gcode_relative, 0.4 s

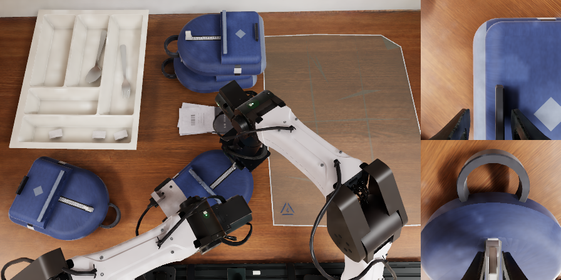R 282 15 82, -15 15 -98, -70 -72 0, 14. L 149 139 88, 27 30 -91, 71 -70 -2, 32. Camera 59 55 896, 32 3 -95, 5 -100 -2

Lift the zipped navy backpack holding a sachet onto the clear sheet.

T1 G91 G1 X4.2 Y-4.1 Z17.9 A-0.4 B-0.3 C0.0 S33.3
T2 G91 G1 X15.3 Y9.9 Z45.8 A0.0 B-1.0 C-3.4 S32.3
